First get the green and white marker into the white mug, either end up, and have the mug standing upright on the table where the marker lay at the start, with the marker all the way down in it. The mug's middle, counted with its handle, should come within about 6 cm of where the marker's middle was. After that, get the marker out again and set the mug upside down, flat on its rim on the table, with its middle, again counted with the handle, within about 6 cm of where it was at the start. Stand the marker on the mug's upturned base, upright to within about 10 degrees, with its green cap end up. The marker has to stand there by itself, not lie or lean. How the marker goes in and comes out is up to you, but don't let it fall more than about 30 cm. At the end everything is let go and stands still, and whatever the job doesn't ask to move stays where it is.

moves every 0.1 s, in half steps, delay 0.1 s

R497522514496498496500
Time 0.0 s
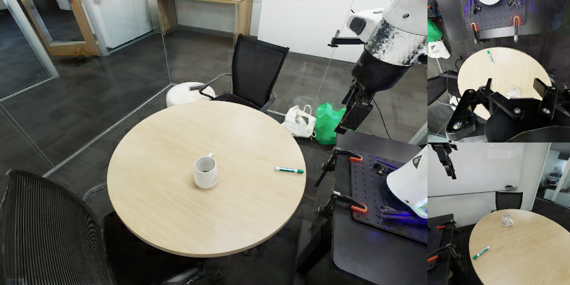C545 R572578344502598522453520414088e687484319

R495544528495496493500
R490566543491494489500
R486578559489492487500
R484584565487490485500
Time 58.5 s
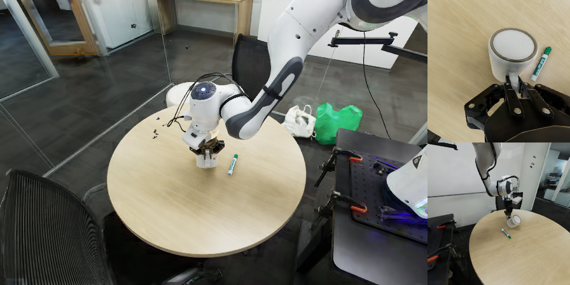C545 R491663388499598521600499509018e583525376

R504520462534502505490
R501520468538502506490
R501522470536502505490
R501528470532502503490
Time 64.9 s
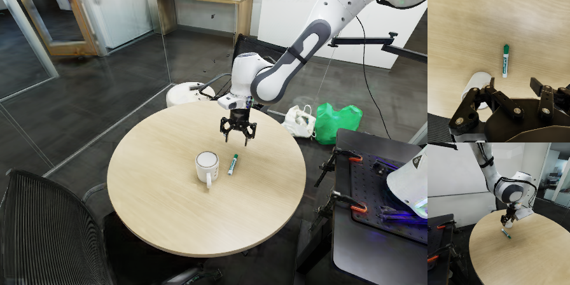C545 R520656403494598479595499469077e611516398

hold
hold
hold
hold
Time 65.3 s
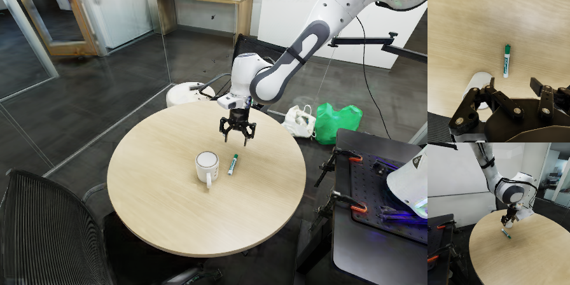C545 R519657403494597479595499469077e611517398

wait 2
R502516500
R502534500
R500562500502500500486
R498588502502500500486
R491578505504500502488
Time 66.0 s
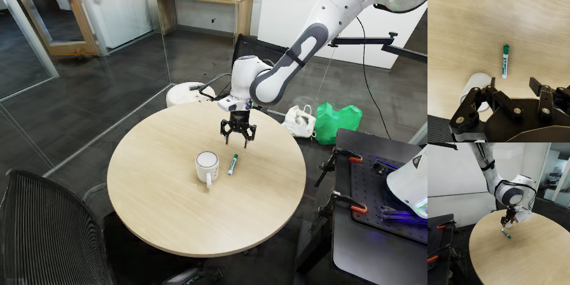C545 R521662403495597477595497469064e609520399

R485586507506500505488
R483590508506502505489
R483590508506502505482
R483590508506502505490
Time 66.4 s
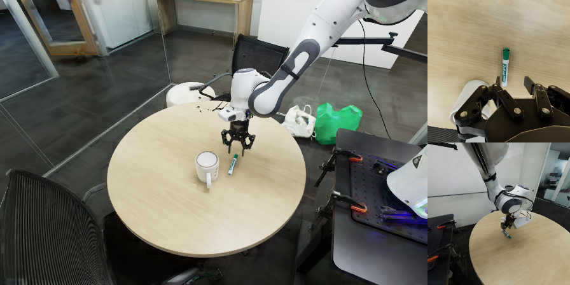C545 R521673402496597477595497469052e606528401

R483576508506500505493
R485564509506500505500
R485550511508500505500
R487542511508500505500
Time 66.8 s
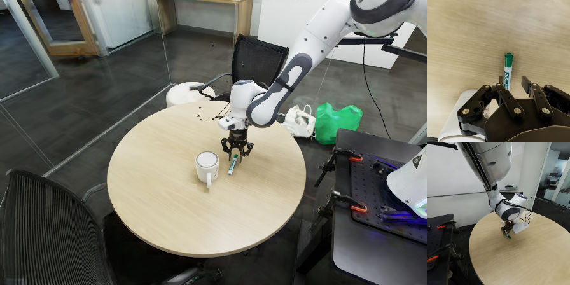C545 R521683402496597476595496468045e603535402

R487530511508500505500
R487520509508500505500
R489514509508500505500
R491510509508500505500
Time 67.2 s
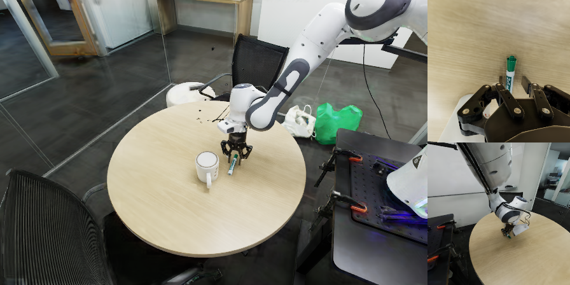C545 R520685402495597476595497468045e602538402

R493510509508500505460
R493510507506500505460
R496510504506500503460
R496506502504502502468
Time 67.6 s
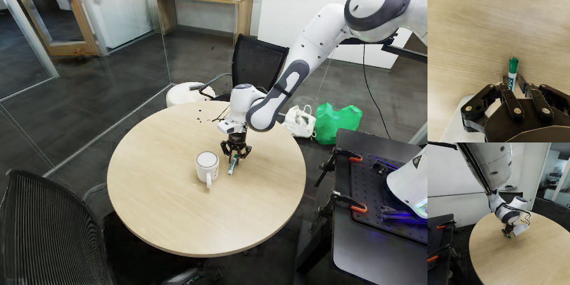C545 R519686403494597478595499469027e602538401

R498504500502502500478
R500500500500502500484
R502500500500502500484
R502500500500502500484
